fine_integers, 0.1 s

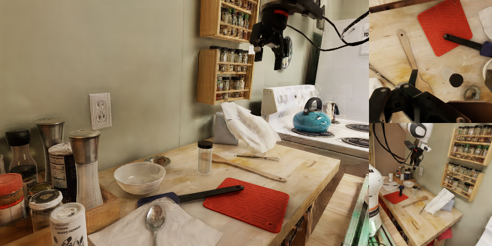R 337 91 354, -9 26 -96, 27 94 23, 88. Camera 51 752 336, 66 -71 -23, -73 -69 3
33705,9100,35364,-3892,-29649,-3740,8800

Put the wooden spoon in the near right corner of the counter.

35351,8567,30278,-2903,-30114,-2927,8162
